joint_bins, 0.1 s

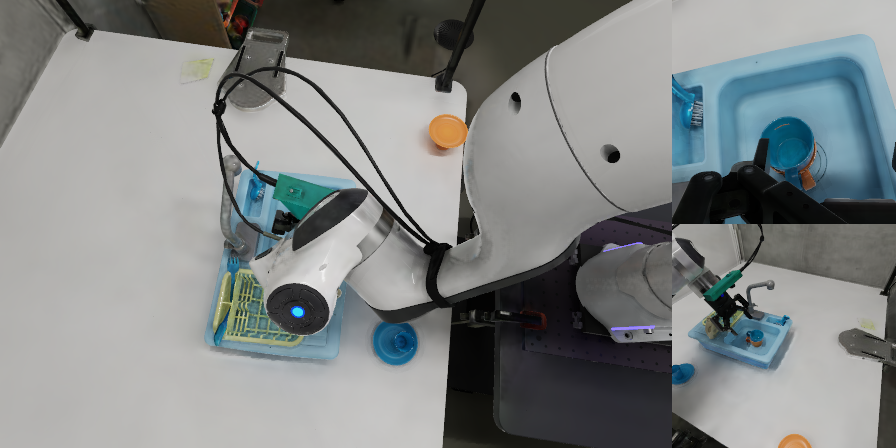R joints 2 33 4 -116 -58 133 -28, 586 -45 170, 8 -58 -81, -98 10 -17, 88. Camera 513 174 829, 5 -31 -95, -99 -15 0

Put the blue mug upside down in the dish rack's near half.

129 131 128 131 128 126 126 255
